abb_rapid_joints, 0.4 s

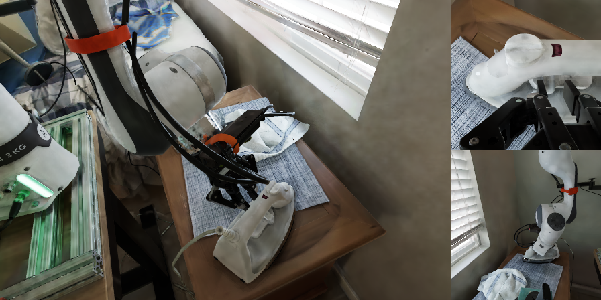R joints -17 30 -9 -141 -138 152 -4, 384 -244 82, 28 -55 -78, -89 -46 1, 26. Camera 273 -488 551, 19 65 -74, 91 -40 -12
MoveAbsJ [-16.6,30.4,-8.8,-140.9,-137.6,151.5,-3.6], vmax, fine, tool0;
g_MoveTo 25.6;

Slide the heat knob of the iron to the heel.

MoveAbsJ [-17.1,33.0,-8.3,-139.1,-138.0,151.2,-2.4], vmax, fine, tool0;
g_MoveTo 26.0;
